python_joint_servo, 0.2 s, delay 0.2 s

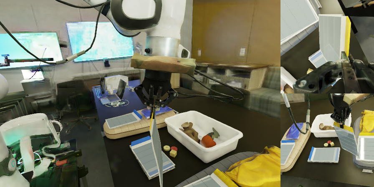R joints -17 -1 3 -126 3 117 -72, 472 -101 357, -14 6 -99, -83 54 16, 4. Camera 299 -452 546, 34 89 -29, 92 -38 -7
arm.servo_j([-0.288, -0.013, 0.060, -2.206, 0.046, 2.042, -1.258])
arm.gripper.move(0.004)

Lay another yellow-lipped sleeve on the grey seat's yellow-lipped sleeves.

arm.servo_j([-0.348, -0.028, -0.008, -2.210, -0.038, 1.994, -1.712])
arm.gripper.move(0.000)
